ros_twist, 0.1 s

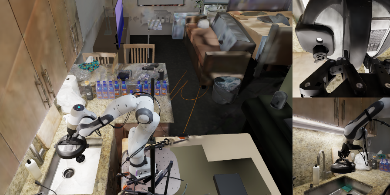R 490 -83 420, 40 -3 -91, 10 100 1, 29. Camera 17 964 1626, -7 -77 -63, -100 10 0

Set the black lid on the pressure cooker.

twist: {linear: {x: -0.013, y: 0.126, z: 0.031}, angular: {x: 0.02, y: -0.02, z: -0.14}}
gripper: {position: 0.000}
